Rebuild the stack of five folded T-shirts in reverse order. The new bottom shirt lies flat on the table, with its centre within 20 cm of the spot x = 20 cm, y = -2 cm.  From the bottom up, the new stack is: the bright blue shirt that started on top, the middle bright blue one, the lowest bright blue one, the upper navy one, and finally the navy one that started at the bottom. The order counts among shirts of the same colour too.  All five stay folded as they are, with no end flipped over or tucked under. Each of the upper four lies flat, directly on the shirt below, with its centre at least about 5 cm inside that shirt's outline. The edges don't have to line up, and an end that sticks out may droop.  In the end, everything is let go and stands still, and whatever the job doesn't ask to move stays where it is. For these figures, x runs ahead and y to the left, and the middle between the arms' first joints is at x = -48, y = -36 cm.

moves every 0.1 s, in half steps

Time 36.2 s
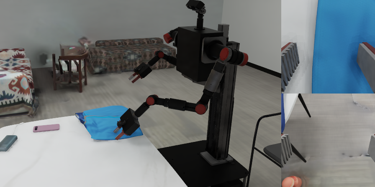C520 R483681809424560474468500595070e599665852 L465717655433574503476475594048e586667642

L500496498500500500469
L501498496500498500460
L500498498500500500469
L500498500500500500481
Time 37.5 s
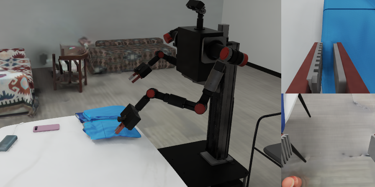C520 R483681809424560474468500595070e599665852 L468707641436576491473489596009e584665636

L518512387479498494492
L518524389485498495492
L516534401492498497492
L514538415
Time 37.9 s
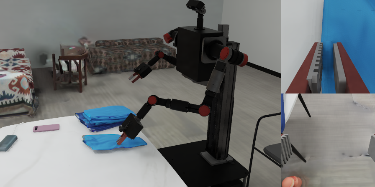C520 R483681809424560474468500595070e599665852 L472713619439577482472500596009e587664627

L510532441
L506522462
L503512484500500500520e506504503
L500506498500500500520e503504509
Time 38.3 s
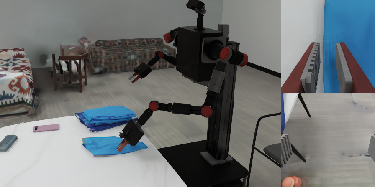C520 R483681809424560474468500595070e599665852 L473717612439577482471499596020e589664624

L500502502500500500514
hold
hold
hold
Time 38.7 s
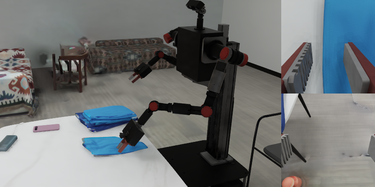C520 R483681809424560474468500595070e599665852 L473717612439577482471499596028e589664624

hold
hold
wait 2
L499484504
L496468510
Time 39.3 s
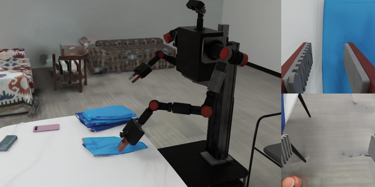C520 R483681809424560474468500595070e599665852 L473715612439577482471500596028e589664625

L490450539502500500510
L484436562504498499510
L483440592506498499508
L486448611506500499500
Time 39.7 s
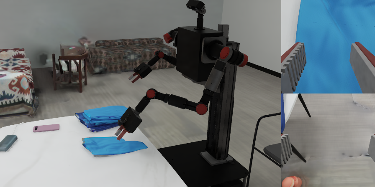C520 R483681809424560474468500595070e599665852 L470703628440578484470497595040e583663631

L493460620506500499505
L494468623506498499500
L496480627506500499500
L498488627506500499500
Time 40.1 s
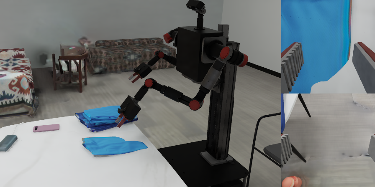C520 R483681809424560474468500595070e599665852 L469697654440579487470493595044e577662645

L504496626506498499500e492500586
L512502628506500499500e498500587
L505506629506500499500
L498506627506498499500
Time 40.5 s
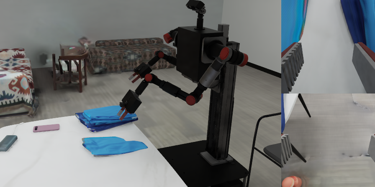C520 R483681809424560474468500595070e599665852 L470698680442581490468489594044e575660662

L481510614
L469514602
L474510571
L482508548
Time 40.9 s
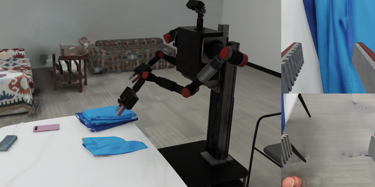C520 R483681809424560474468500595070e599665852 L466701699442581491468488594044e571654673

L491504521
L497500506e493496493
Le496500489
hold
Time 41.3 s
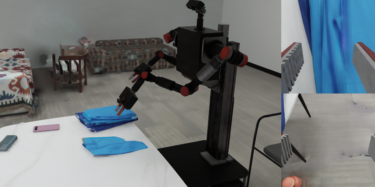C520 R483681809424560474468500595070e599665852 L465702701441580491468488594044e569652673

hold
hold
L500514500
L500530500
L500528500500500500496
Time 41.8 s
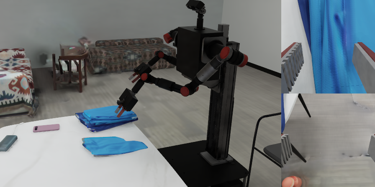C520 R483681809424560474468500595070e599665852 L465705701442581491468488594044e570652673

L500522500
L500512500500500500471e494500487
L502504500500500500473e494498485
L500500498500500500468
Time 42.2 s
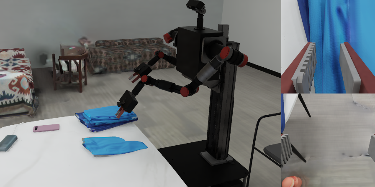C520 R483681809424560474468500595070e599665852 L465708701441581491468488594016e569653671

L500502500500500500479
L500502500500500500490
L500500500500500500492
L500500500500500500492
L500500500500500500492
L501482496
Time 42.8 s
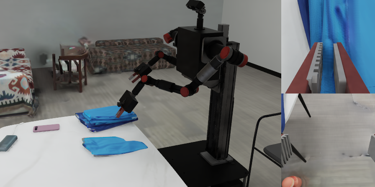C520 R483681809424560474468500595070e599665852 L465707701442581491468488594009e569653670

L499466492
L502456460496506499492
L508452428494512499492
L511468396492516499492
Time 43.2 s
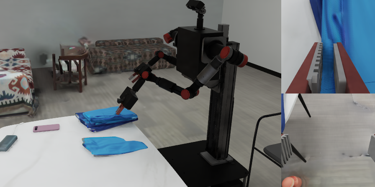C520 R483681809424560474468500595070e599665852 L466698690441580492475491596009e570655663

L511482382490516496492
L513498372490512496492
L510504374494510499492
L513510372494510499492
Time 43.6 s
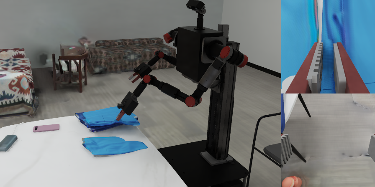C520 R483681809424560474468500595070e599665852 L468697664442581493484497599009e574659645

L512512374494510499492
L512518374496506499492e532508430
L510520376496504499492e532506438
L511532380
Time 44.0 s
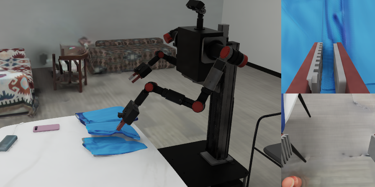C520 R483681809424560474468500595070e599665852 L470700641442581494489500599009e579660631

L511542382
L511550392
L510550402
L507538430
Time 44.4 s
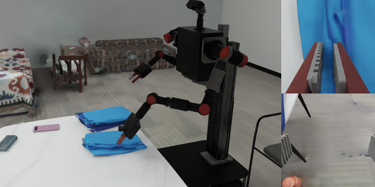C520 R483681809424560474468500595070e599665852 L472711617442581493489500599009e585660620

L505526454
L503514480502500500520
L500506498502500500520
L500502498500500500514
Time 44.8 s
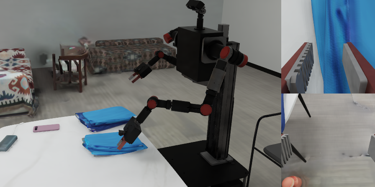C520 R483681809424560474468500595070e599665852 L473713613442581494489499599027e587659618

hold
hold
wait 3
L497486506
L496470510
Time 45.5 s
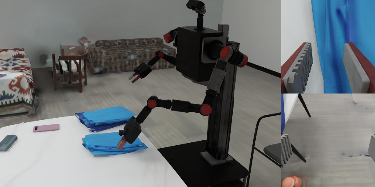C520 R483681809424560474468500595070e599665852 L473712613442581494489500599028e586659618

L490456535502496502510
L484452560504492503510
L483460592504492503508
L486470613506490503500
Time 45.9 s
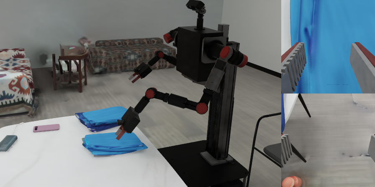C520 R483681809424560474468500595070e599665852 L470703628441580493483497598040e582660626

L488480622506492503505
L492488622504492503500
L494494625506492503500
L496496625506492503500
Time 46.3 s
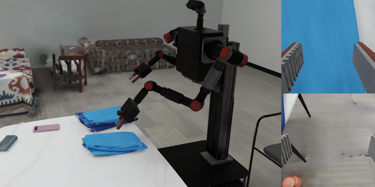C520 R483681809424560474468500595070e599665852 L468701654440579492477492597044e578662642

L502500624506490501500
L508500623506490503500
L502504624506492503500e499496595
L494508623504492503500e491484596
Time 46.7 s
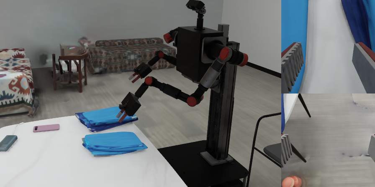C520 R483681809424560474468500595070e599665852 L469702679439579490469489595044e577661660

L480510610504494501500
L470514596
L475510567
L483508544
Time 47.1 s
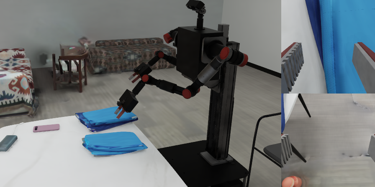C520 R483681809424560474468500595070e599665852 L464705697440579490468487594044e572655672

L491504521
L497500506
Le497500491
hold
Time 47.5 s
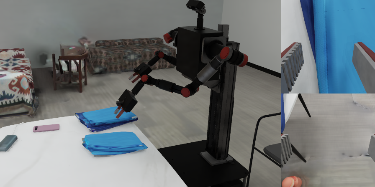C520 R483681809424560474468500595070e599665852 L463705699439579490468487594044e571654673

hold
hold
hold
L500514500
L500530500
